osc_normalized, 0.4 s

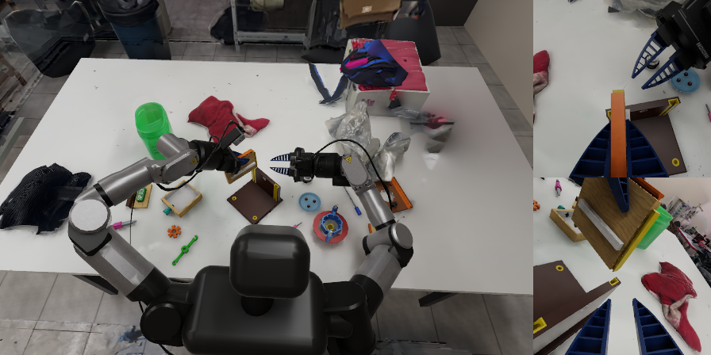R 522 -25 156, 21 93 -31, 84 -1 54, 23. L 489 77 222, 46 -58 -67, -78 -62 1, 12. Camera -130 -32 1051, 55 3 -83, 5 -100 0

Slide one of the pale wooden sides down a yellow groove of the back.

[0.048, -0.004, -0.124, -0.013, -0.077, -0.029, 0.52, 0.037, 0.010, -0.017, 0.025, 0.021, 0.113, 1.00]
